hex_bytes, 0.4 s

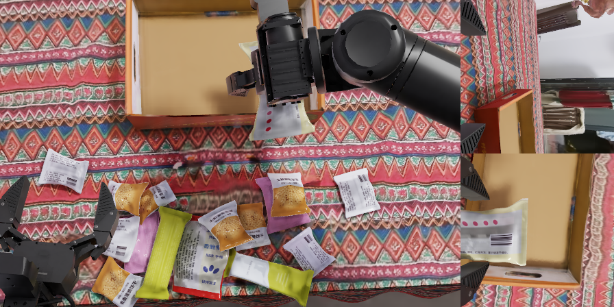R 65 912 352, -4 97 23, 99 1 16, 84. L -237 898 208, 7 26 96, 100 2 -8, 108. Camera 1016, 0 97 26, 100 0 0

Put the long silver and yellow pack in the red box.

A8C7CF9317CE7BB8B8445800800800800800800000
